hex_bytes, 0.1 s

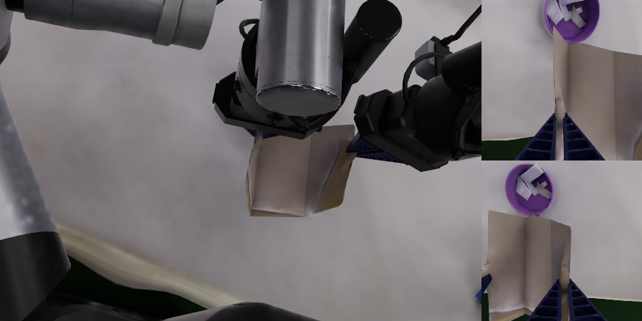R 368 631 126, -8 100 4, 92 9 -38, 9. L 253 667 148, 25 97 -4, 95 -25 -19, 9. Camera 840, 32 94 15, 95 -32 0

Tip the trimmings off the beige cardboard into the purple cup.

74881B8797ED8B77F7FFF77778E85A8328AE834FFF
